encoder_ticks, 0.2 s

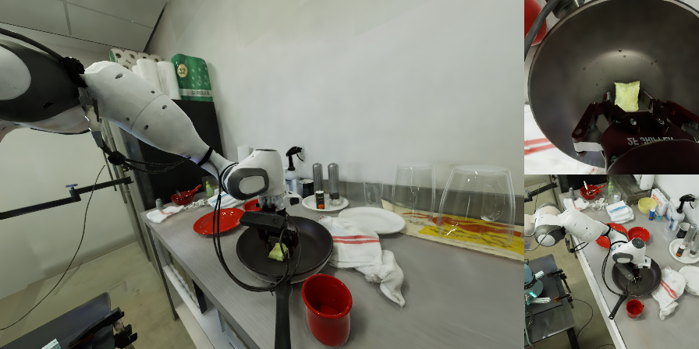R joints -11 35 -7 -102 4 137 -32, 627 -197 15, 0 -1 -100, -23 97 -1, 67. Camera 281 -538 394, 66 72 -22, 71 -70 -13
1922,2448,1969,883,2096,3609,1681,67

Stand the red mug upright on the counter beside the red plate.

1926,2417,1966,876,2092,3585,1684,67
